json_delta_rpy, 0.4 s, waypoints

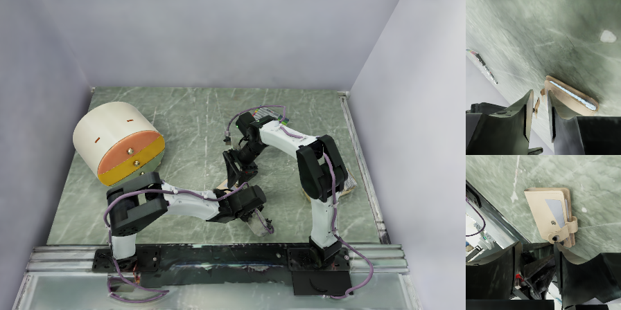R 241 -36 70, -30 52 -80, 35 -72 -60, 46. L 209 -74 35, 44 -44 -78, -54 56 -62, 20. Camera -180 10 948, 52 -4 -85, -1 -100 4

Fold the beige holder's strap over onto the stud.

{"right": {"position": {"x": -7.2, "y": 12.6, "z": -17.1}, "rotation": {"roll": -8.8, "pitch": -4.9, "yaw": -0.5}}, "left": {"position": {"x": -4.4, "y": 6.0, "z": -10.9}, "rotation": {"roll": 1.5, "pitch": 1.7, "yaw": -0.4}}}
